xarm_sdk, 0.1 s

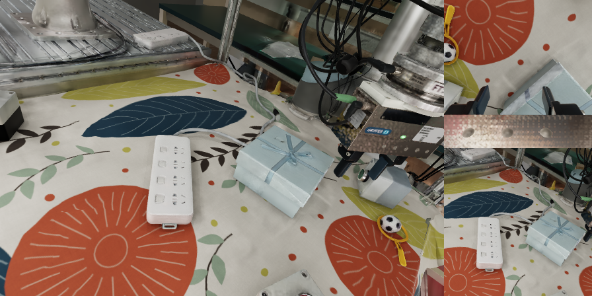R 334 234 122, 0 0 -100, 78 -62 0, 62. Camera 754 252 368, -65 -46 -61, -69 69 21
arm.set_servo_cartesian([334.1, 233.6, 122.1, -179.9, -0.1, 51.4])
arm.set_gripper_position(479)

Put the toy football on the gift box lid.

arm.set_servo_cartesian([288.6, 287.9, 120.4, -179.9, 0.0, 51.0])
arm.set_gripper_position(475)
